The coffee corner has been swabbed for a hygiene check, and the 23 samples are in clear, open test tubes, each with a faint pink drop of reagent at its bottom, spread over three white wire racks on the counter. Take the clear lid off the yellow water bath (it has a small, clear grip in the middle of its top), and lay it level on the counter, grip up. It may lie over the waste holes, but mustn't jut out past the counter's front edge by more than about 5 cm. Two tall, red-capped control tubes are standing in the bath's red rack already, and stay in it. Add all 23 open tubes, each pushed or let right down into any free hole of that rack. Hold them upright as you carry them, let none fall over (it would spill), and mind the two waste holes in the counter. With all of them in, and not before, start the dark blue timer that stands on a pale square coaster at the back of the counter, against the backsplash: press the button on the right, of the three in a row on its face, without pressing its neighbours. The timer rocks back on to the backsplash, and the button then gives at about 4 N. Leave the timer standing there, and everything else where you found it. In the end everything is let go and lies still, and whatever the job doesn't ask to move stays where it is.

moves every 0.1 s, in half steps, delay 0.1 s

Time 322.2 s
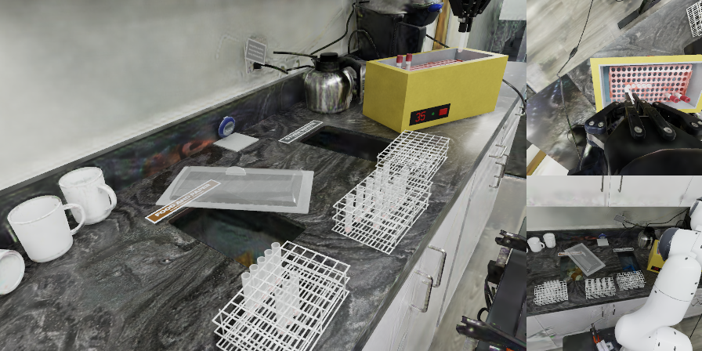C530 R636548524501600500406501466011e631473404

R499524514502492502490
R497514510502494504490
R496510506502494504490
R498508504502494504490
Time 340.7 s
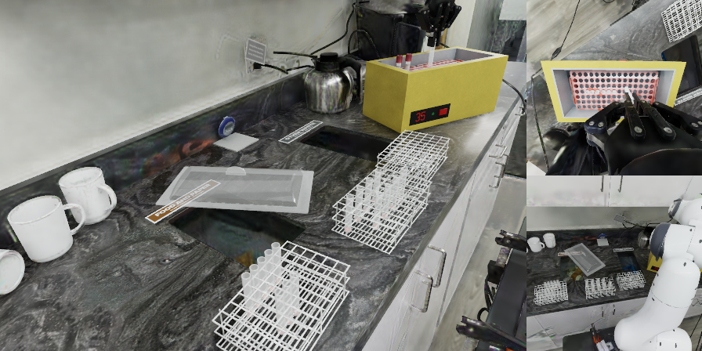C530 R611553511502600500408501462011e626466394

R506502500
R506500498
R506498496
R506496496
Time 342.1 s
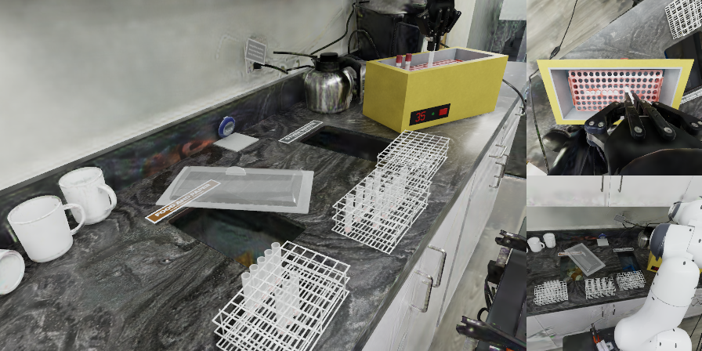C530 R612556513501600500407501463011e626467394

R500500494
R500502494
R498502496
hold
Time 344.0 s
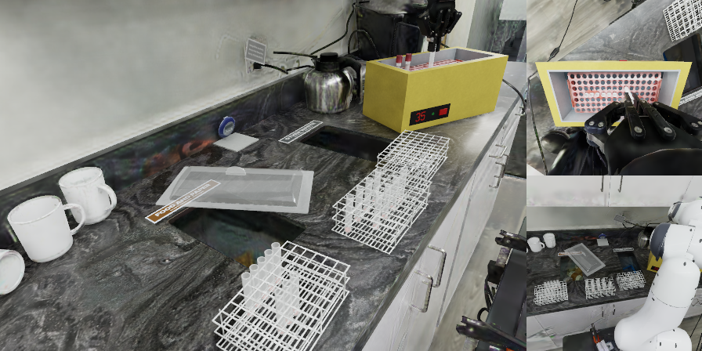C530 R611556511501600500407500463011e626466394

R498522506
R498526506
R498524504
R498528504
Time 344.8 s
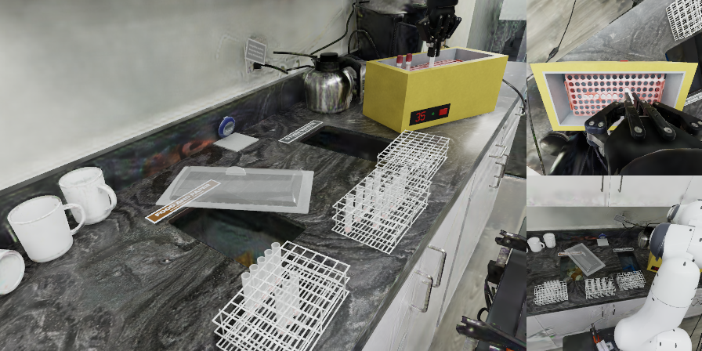C530 R612559511501600500407501463011e626466394

R499528508
R499530508
R499530508
R497528508
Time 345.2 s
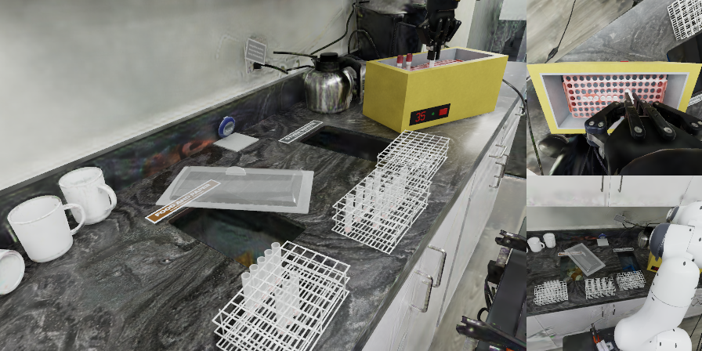C530 R612562511501600500407501463011e626466394

R497528508
R497530508
R497528508
R497530510
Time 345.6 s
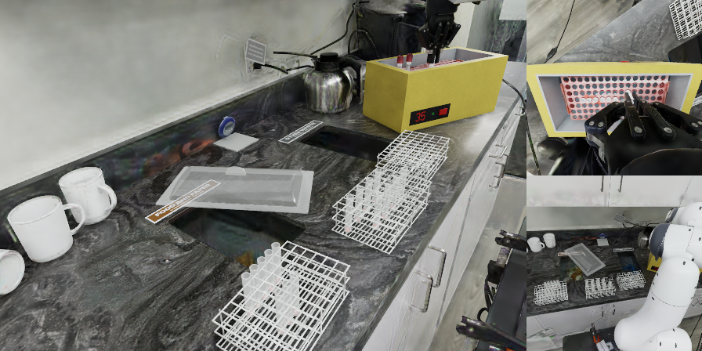C530 R612564510501600500407501463011e626467395

R497530510
R497528510
R497522510
R497518510
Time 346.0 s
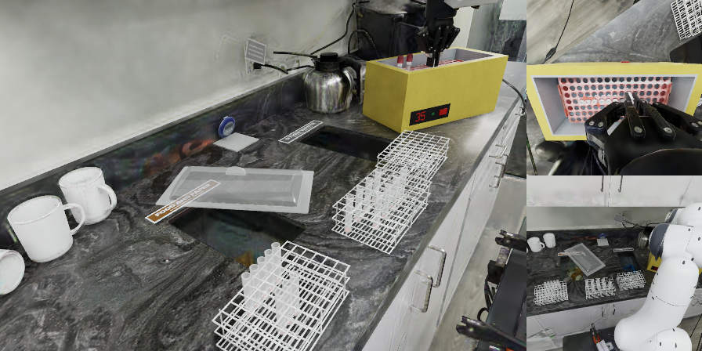C530 R612566510501600500407501463011e625467395

R497514510
R497514510
R499512510
R499508510
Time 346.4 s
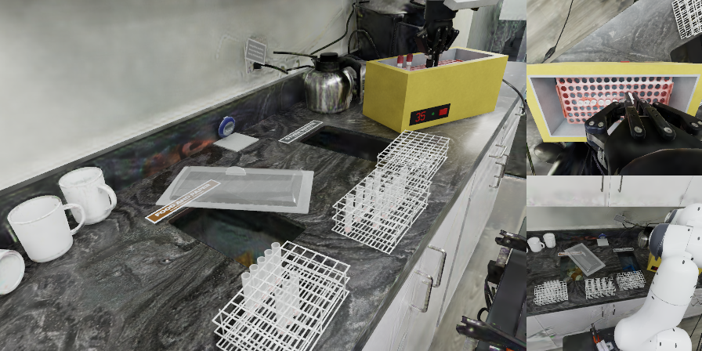C530 R612567511501600500407501463011e625468396

R501504508
R500498506
R500496506
R500494506
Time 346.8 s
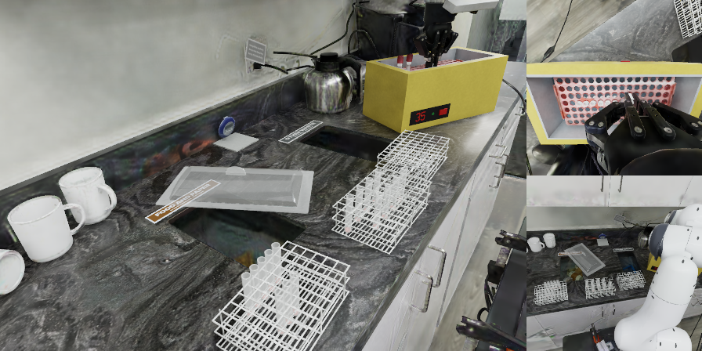C530 R612569511501600500407501463011e625468396

R500494506
R500496504
hold
hold
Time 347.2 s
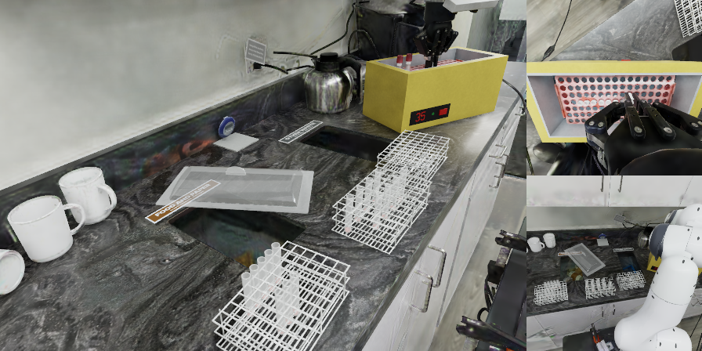C530 R612568512501600500407501463011e625468396

hold
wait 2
R500500498498500500515
R500500498498500500515
R500500498498500500515
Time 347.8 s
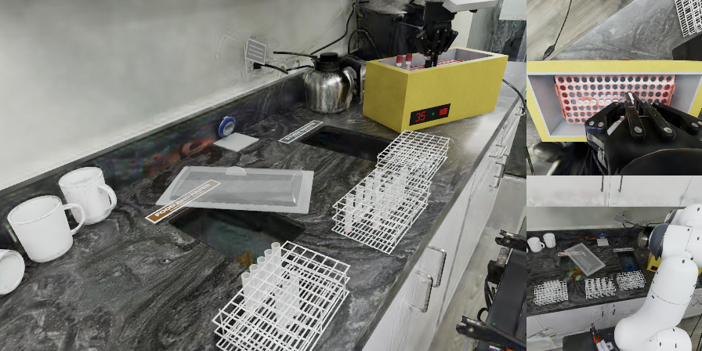C530 R612568512501600501407501463015e625468396

R500500496498500500507
R500500494
R500500496
hold
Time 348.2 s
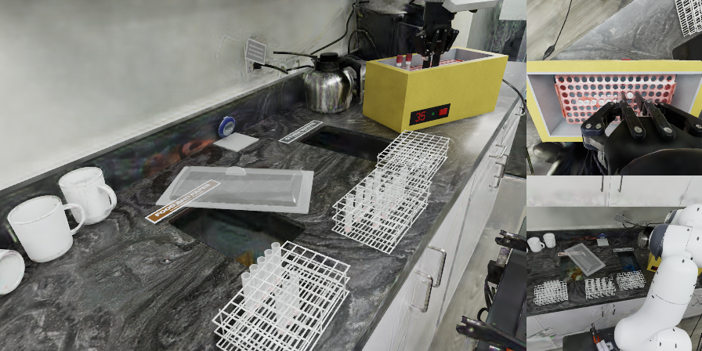C530 R612568512501600500407501463027e625469397

hold
hold
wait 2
R500474500
R500450500
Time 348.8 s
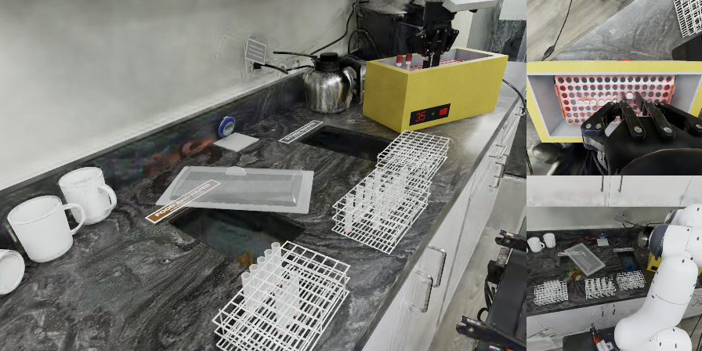C530 R612568512501600500407500463027e625468397

R493408480
R485374461502498500500
R467386408502490500500
R450412363502484498500
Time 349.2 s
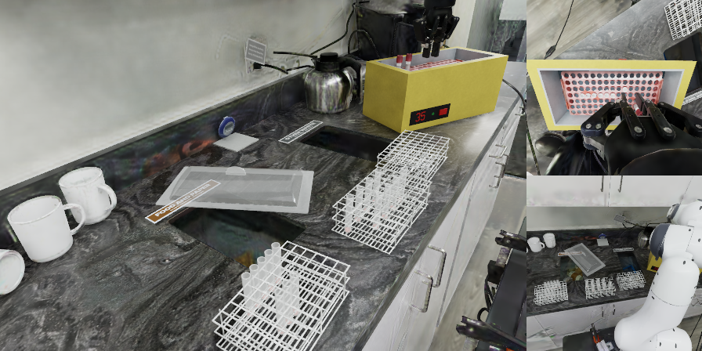C530 R610557511499600499408499461027e626466393

R437450326502482498500
R431480303500482496500
R432500292502482498500
R437510294504480498500
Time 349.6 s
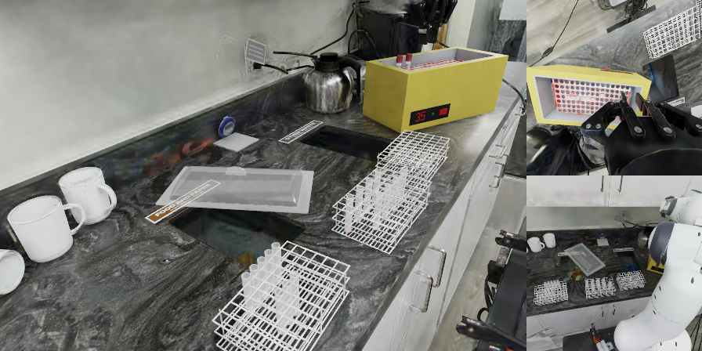C530 R599547491500600498413499451027e631458379

R439524298506478500500
R441534302508476501500
R441544306508474501500
R444550310508472501500
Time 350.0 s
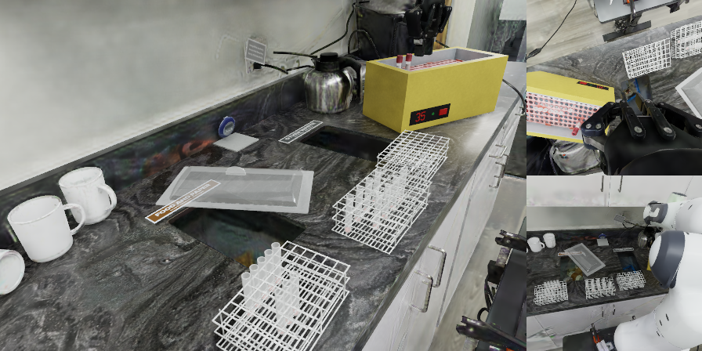C530 R586549465501600496420498440027e639453363

R444552312508476501500
R446552315510478501500
R446552319510484501500
R447552321510488501500
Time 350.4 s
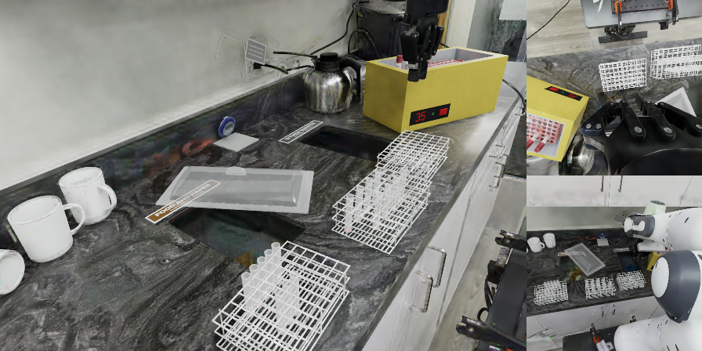C530 R575556438501600496430498429027e645452352

R449550329508492503500
R450548335508494503500
R460556361506496506500
R467564386506498506500
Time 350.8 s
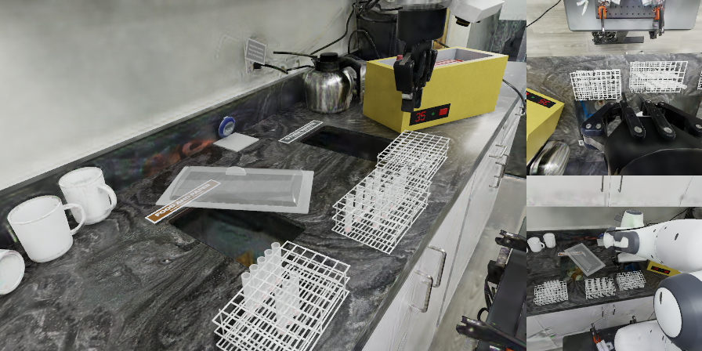C530 R565563414503600498436500423027e650452345

R484570423504502506500
R496574452504504506500
R502570474502506504500
R503564484502506504500
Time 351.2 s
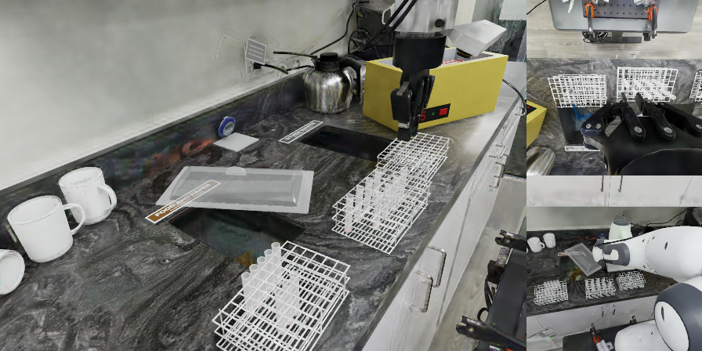C530 R561571403502600499437500422027e650452344

R501554488502506502500
R501546488
R501538488
R501532488
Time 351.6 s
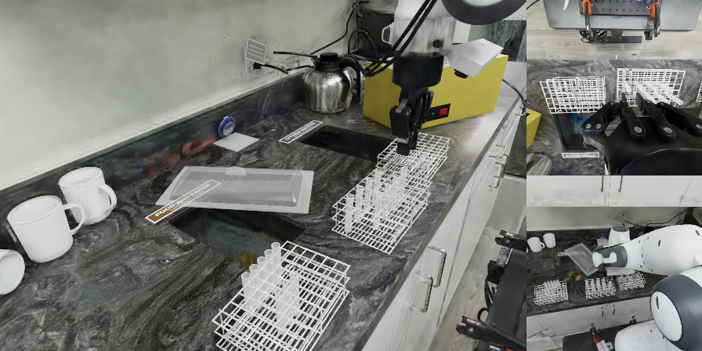C530 R561577403502600499437500422027e647452346

R501528488502504504500
R501524488502504504500
R503520488
R503518488
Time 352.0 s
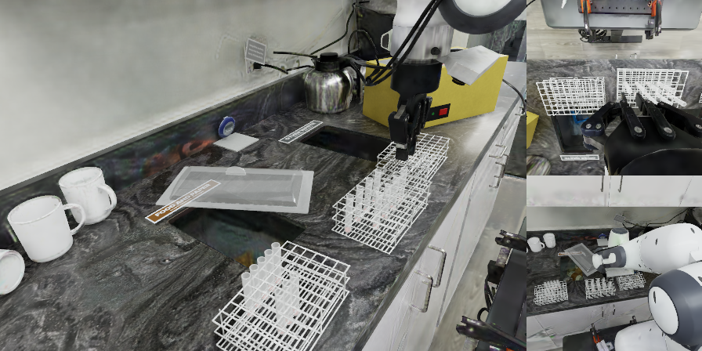C530 R561579403502600499437500422027e645452347

R503514488
R503514488
R503514488
R503514488
R503512488
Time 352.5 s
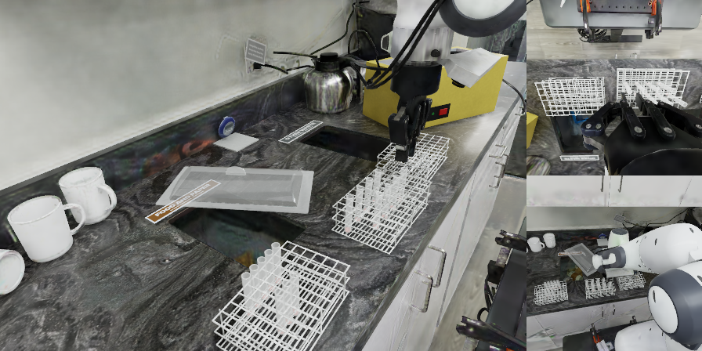C530 R561580403501600499437500423027e645452347

R503506492
R504500496
R502496500
R502494502
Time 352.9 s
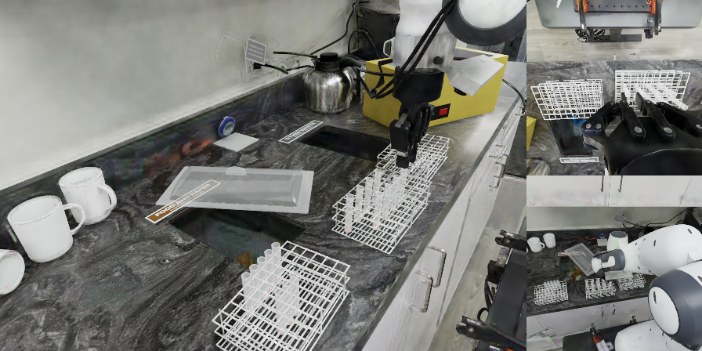C530 R561582401501600500436500423027e645452347

R502494502
R502494502
R502496502
hold
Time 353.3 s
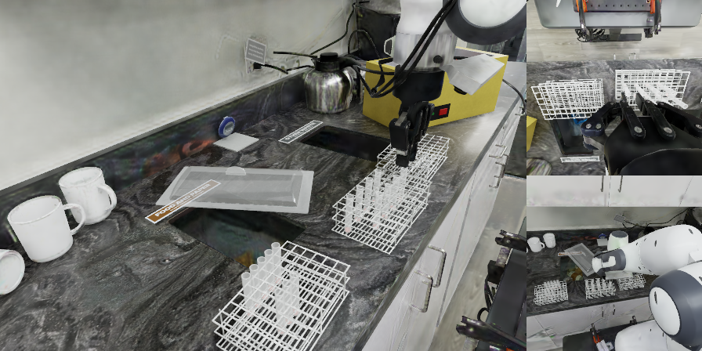C530 R561582401500600500435500424027e645452347

hold
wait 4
R500508502
R500518502500496498500
R498528502
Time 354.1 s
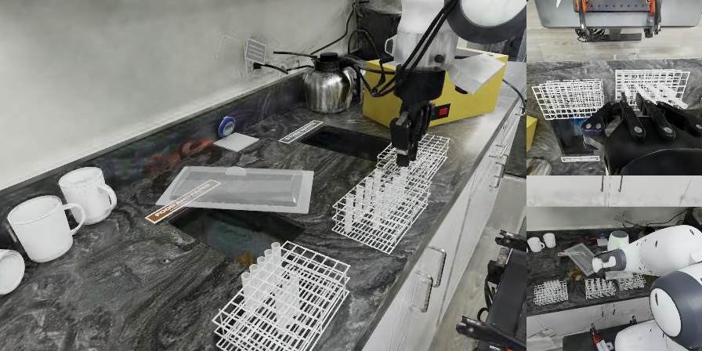C530 R561582401500600500435500424027e646452347

R496536504
R494542506
R494544506
R492540507
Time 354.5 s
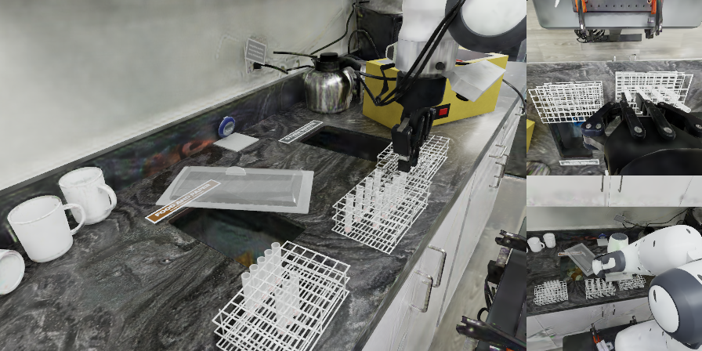C530 R562585401500600500435500424027e644452348

R493534509
R493524509
R493518509
R493514509
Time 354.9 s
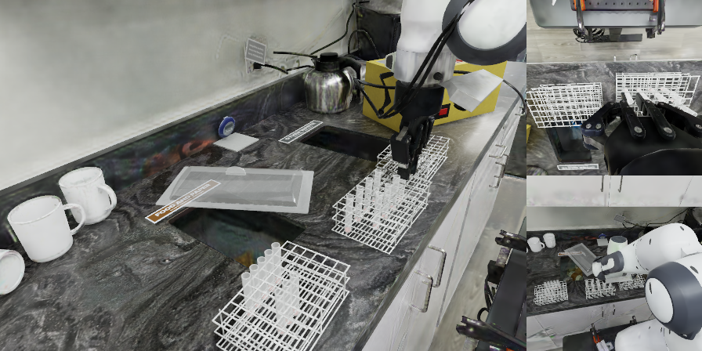C530 R562588400501600499435500424027e642452350

R493512509
R493510509
R493510509
R494510506
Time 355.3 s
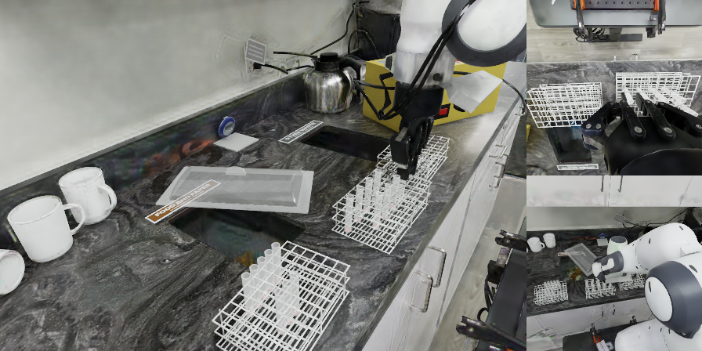C530 R562588401500600500436500424027e641452350

R494508506
R494504504
R496500504
R496496504
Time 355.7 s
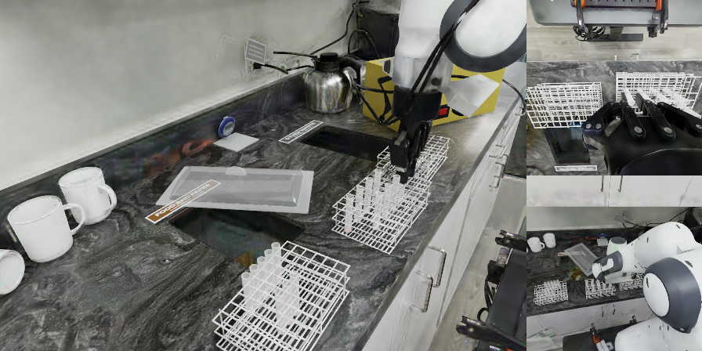C530 R562590401501600500437500423027e640452351

R498496504
R500496502
hold
hold
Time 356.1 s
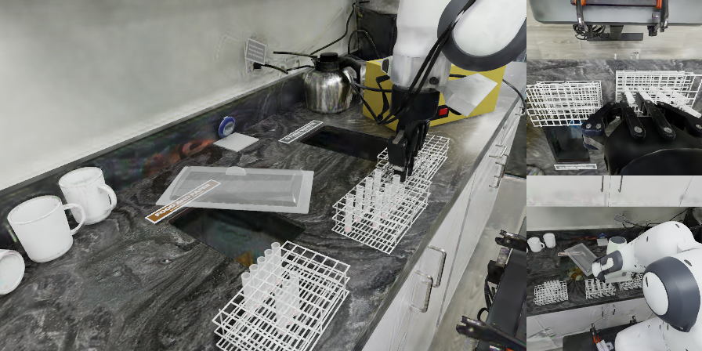C530 R561590401500600500437500423027e639452351

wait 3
R502500500500502500473
R502500500500500500473
R502500500500500500477
R502500498500500500486
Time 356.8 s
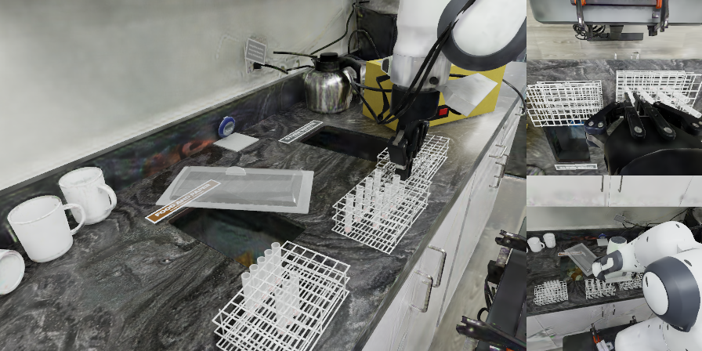C530 R561590402500600500436500423013e639452351

R502500498500500500488
R502500498500500500488
R502500498500500500488
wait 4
R504480498
R506462496
R504440498
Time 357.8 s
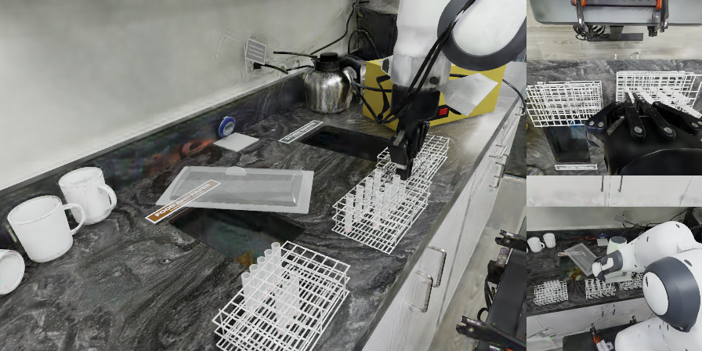C530 R561589401501600500436500423011e640452351

R502424500
R500416500
R500414500
R500414500
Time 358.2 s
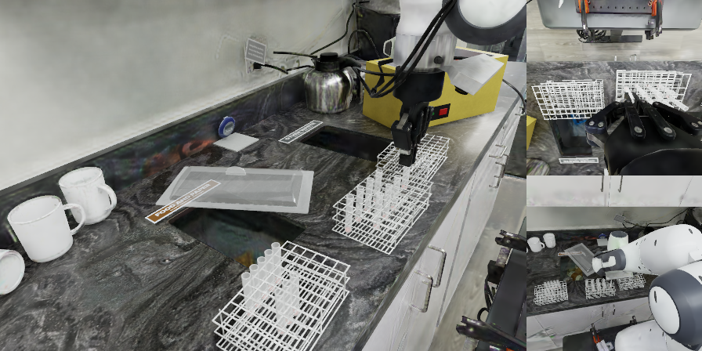C530 R562581401501600499437500423011e646452347

R498414502
R503392510
R505370518
R529376566502512502490
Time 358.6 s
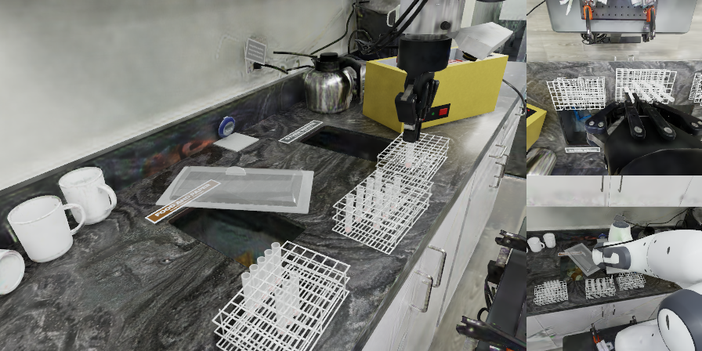C530 R562568401501600499436500423011e653453342

R548390611502522502490
R569420647500530502490
R574440665498532500490
R573454671498528500490
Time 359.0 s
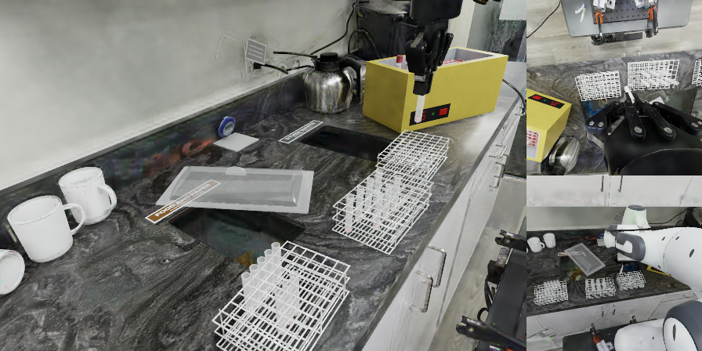C530 R570552417500600501428501430011e657454339

R567460674498526498490
R563464676498520498490
R562464680498516496490
R560464682498512496490
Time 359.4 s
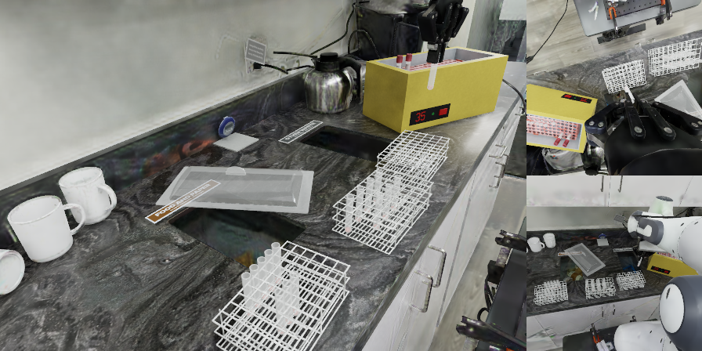C530 R584545441499600501419500441011e653453344

R560464686498510496490
R560470688498510496490
R560476690496512496490
R558486692496516498490
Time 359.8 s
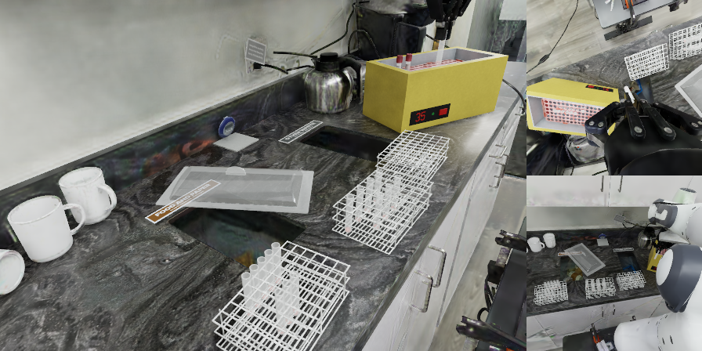C530 R597539466500600502415501447011e645452356

R555492694496518498490
R553498695496520500490
R550502693496520500490
R539524672498516500490
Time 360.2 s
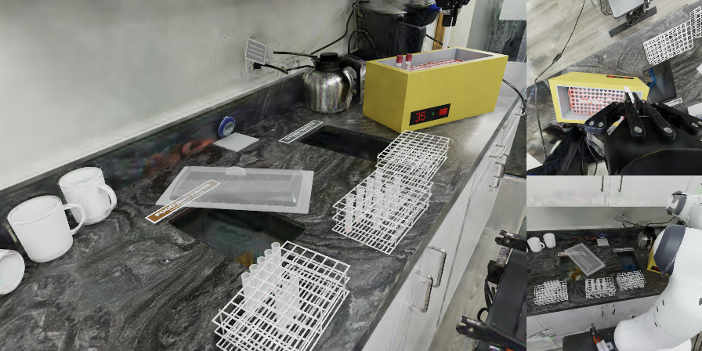C530 R610537491500600501410500456011e636455373

R529544650498512498490
R508566606498508498490
R491576569
R481568542
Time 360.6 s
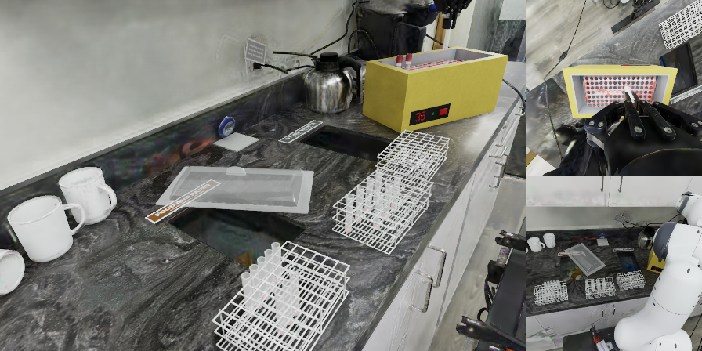C530 R618543509501600499407501463011e630463389

R476556532
R478540526504498504490
R480532522506498504490
R479528520506498506490
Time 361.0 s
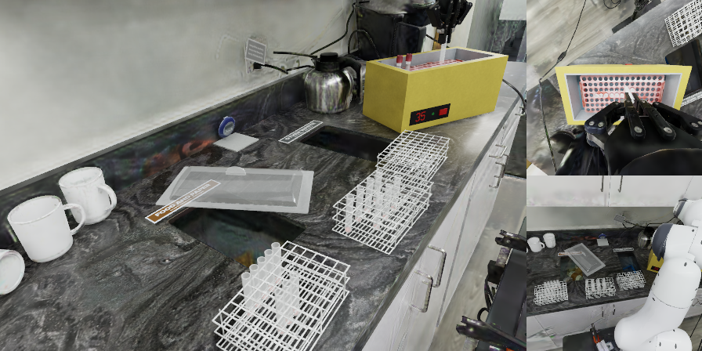C530 R618551511503600497407501463011e628466394

R481526515504500506490
R481524513504500506490
R481522513504500504490
R481518513504500504490
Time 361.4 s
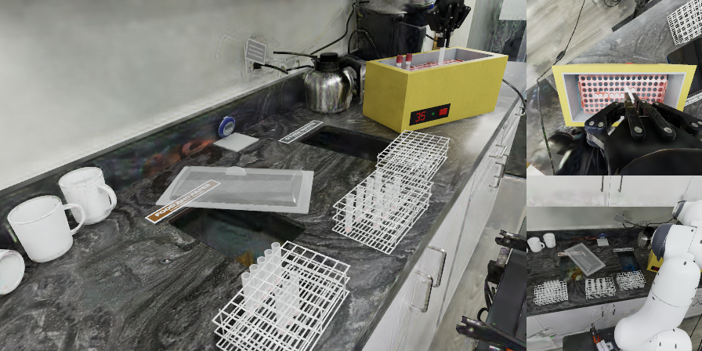C530 R617554512502600498407501463011e627467395

R481514513504500504490
R481512513504500506490
R481510513506500506490
R481510513506500506490
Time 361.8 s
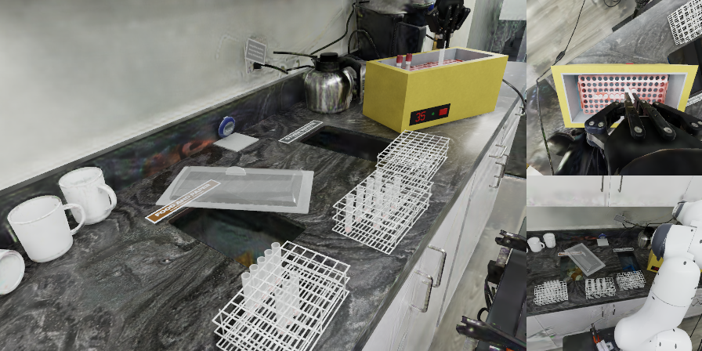C530 R617554512502600498407501463011e627467395

R485510509
R486508505
R490504501
R494500498
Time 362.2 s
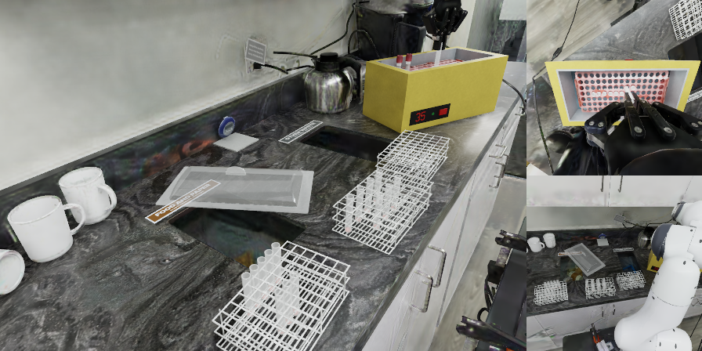C530 R616556514500600500407500463011e627467395

hold
hold
hold
hold
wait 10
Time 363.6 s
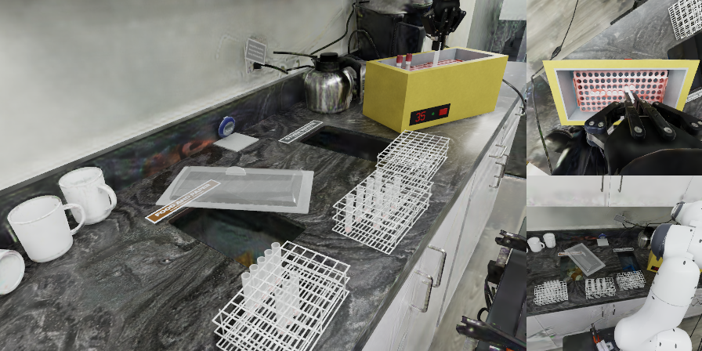C530 R615556514500600500407500463011e627467395

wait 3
R500502502
R498504504
R498506504
R498510504
R498512504
R498514504
R498518506
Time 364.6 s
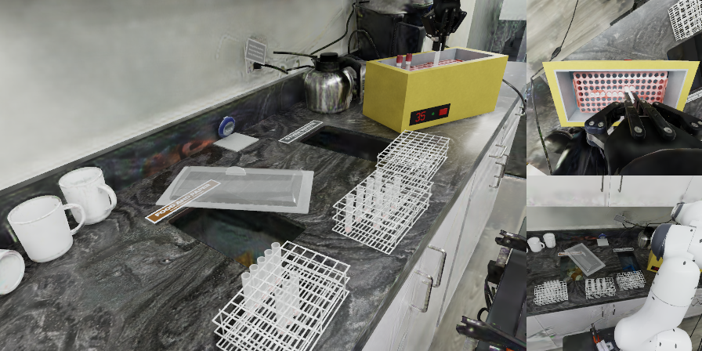C530 R615556513500600500407500463011e627467395

R498520506
R496522506
R496526506
R496524504
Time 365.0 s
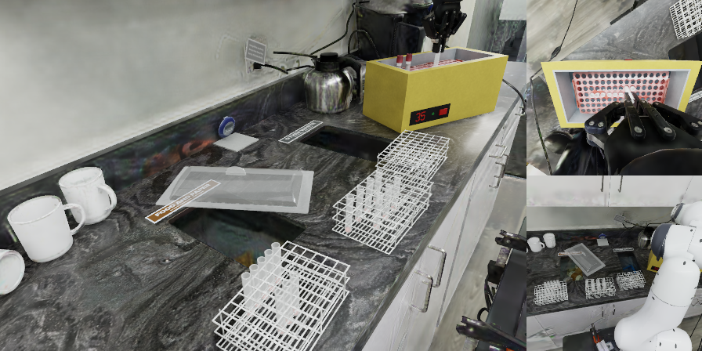C530 R615557513500600501407500463011e627467395

R496526504
R496528506
R496528506
R496530506
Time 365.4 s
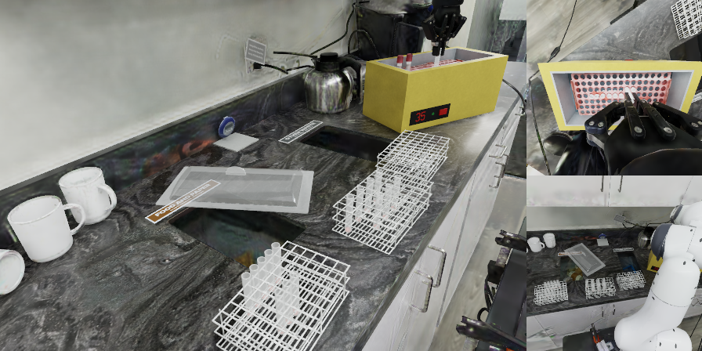C530 R616559513500600501407500463011e627467395

R497532508
R495530508
R495530508
R495530508
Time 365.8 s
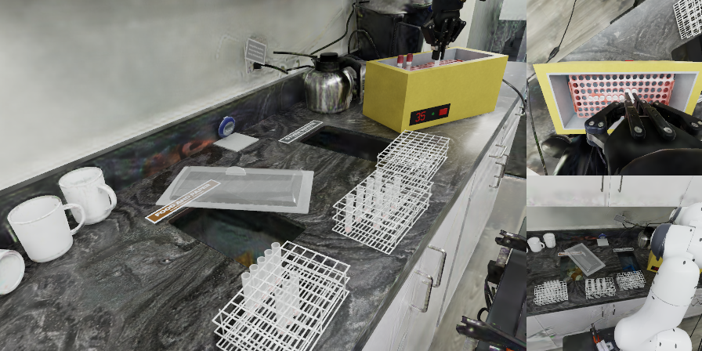C530 R616562513500600500407500463011e627467395

R495528508
R495528510
R495530510
R495528510
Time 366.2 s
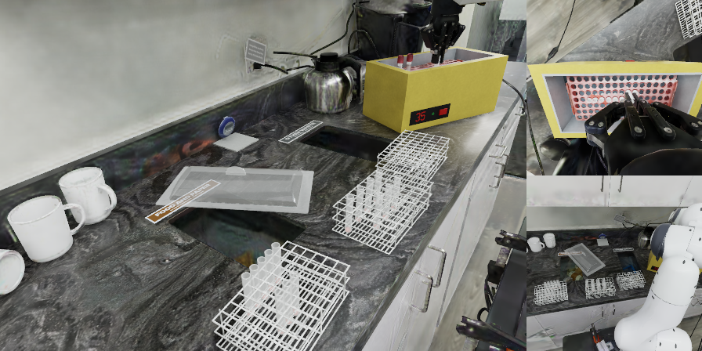C530 R616565512500600500407500463011e626468396

R495524510
R495518510
R495514510
R495512510
